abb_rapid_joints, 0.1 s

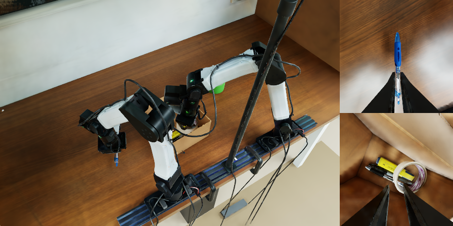R joints 58 111 80 -53 5 20, 217 65 72, 11 5 -99, 58 -81 3, 28. L joints 26 97 52 -42 11 51, 268 345 35, 13 -15 -98, -41 -91 9, 10. Camera -395 496 1045, 55 -32 -77, -50 -86 0
T_ROB_R: MoveAbsJ [58.0,111.4,79.7,-52.6,5.0,20.0], vmax, fine, tool0;
T_ROB_R: g_MoveTo 28.4;
T_ROB_L: MoveAbsJ [26.2,97.0,51.9,-41.6,11.2,50.9], vmax, fine, tool0;
T_ROB_L: g_MoveTo 10.4;

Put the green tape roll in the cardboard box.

T_ROB_R: MoveAbsJ [55.0,104.0,85.6,-60.4,4.4,15.5], vmax, fine, tool0;
T_ROB_R: g_MoveTo 28.7;
T_ROB_L: MoveAbsJ [24.8,87.5,55.9,-51.9,13.1,56.8], vmax, fine, tool0;
T_ROB_L: g_MoveTo 0.0;
